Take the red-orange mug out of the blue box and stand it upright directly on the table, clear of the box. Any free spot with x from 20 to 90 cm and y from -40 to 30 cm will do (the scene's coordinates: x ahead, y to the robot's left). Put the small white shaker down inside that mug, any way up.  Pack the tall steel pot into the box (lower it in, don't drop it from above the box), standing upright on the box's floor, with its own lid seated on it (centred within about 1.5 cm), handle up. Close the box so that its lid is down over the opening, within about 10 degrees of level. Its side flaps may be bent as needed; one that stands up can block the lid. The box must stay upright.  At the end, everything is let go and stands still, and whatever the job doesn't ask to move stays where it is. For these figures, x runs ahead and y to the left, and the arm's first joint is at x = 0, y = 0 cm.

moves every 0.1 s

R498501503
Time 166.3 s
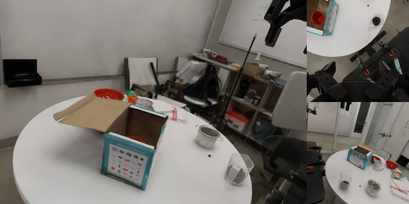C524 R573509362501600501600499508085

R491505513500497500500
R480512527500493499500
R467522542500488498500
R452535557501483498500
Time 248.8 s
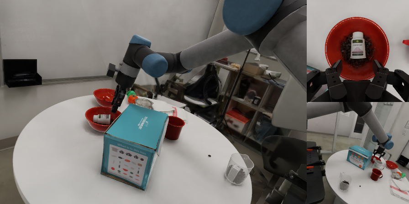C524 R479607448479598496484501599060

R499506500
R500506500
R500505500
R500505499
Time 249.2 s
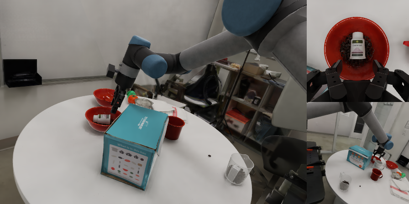C524 R479608448479598496483500599060

R500504500
R500502500
hold
hold
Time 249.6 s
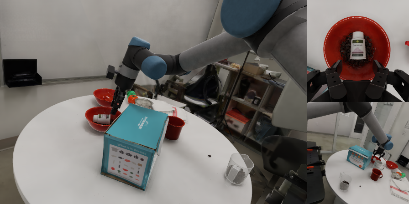C524 R479609448479598496483501598060

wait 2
R500505500500500502500
R500510500500500504500
R499516500499501505500
R499520500499501506500
R498523500499501505500
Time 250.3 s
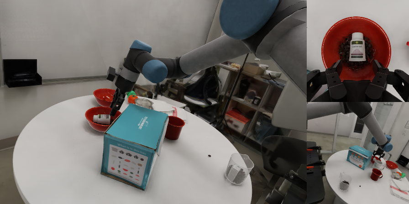C524 R478611448475597496483500599060

R497524499499501504500
R497525499
R496525498
R496523499
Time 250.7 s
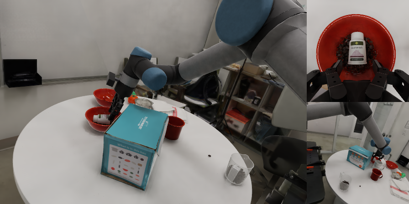C524 R477617448473596495483500599060

R496520499
R496515499
R497510499
R498506499
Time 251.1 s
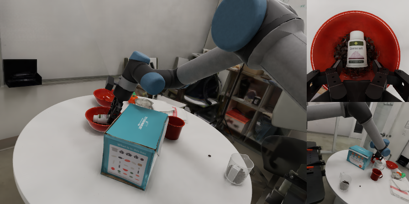C524 R476621448473596495484500599060

R498503499
R499502499
hold
hold
